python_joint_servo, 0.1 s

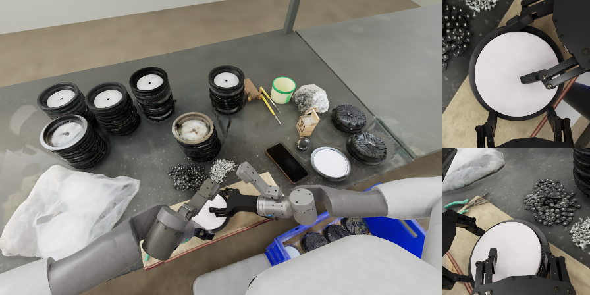R joints 54 59 -90 -128 80 8 -18, 348 30 59, 47 77 -43, 74 -61 -28, 63. L joints -109 55 115 -134 -132 48 41, 296 104 46, 20 -23 -95, -76 -65 0, 72. Camera 129 86 714, 52 -17 -84, -31 -95 0
right.servo_j([0.944, 1.029, -1.569, -2.233, 1.404, 0.141, -0.308])
right.gripper.move(0.063)
left.servo_j([-1.904, 0.964, 2.013, -2.330, -2.301, 0.839, 0.713])
left.gripper.move(0.072)

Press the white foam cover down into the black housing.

right.servo_j([0.946, 1.030, -1.568, -2.223, 1.407, 0.140, -0.285])
right.gripper.move(0.060)
left.servo_j([-1.902, 0.973, 2.011, -2.335, -2.294, 0.835, 0.709])
